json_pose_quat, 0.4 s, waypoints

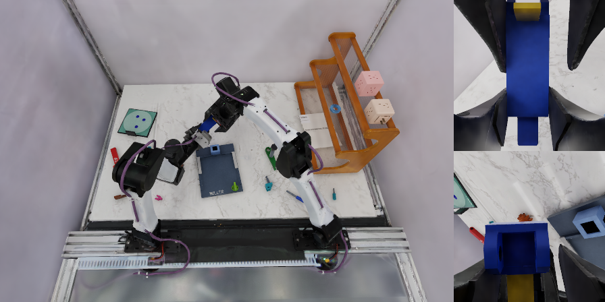R 430 90 139, 33 40 -85, -50 -69 -52, 56. L 423 126 116, 79 -61 4, -49 -68 -54, 38. Camera -167 28 953, 50 0 -87, -1 -100 -1
{"right": {"position": [0.430, 0.090, 0.139], "rotation": [0.253, -0.914, 0.302, -0.096], "gripper": 0.056}, "left": {"position": [0.423, 0.126, 0.116], "rotation": [0.028, 0.567, -0.399, 0.720], "gripper": 0.038}}

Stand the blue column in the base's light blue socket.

{"right": {"position": [0.440, 0.099, 0.135], "rotation": [0.266, -0.909, 0.301, -0.112]}, "left": {"position": [0.424, 0.126, 0.115], "gripper": 0.000}}
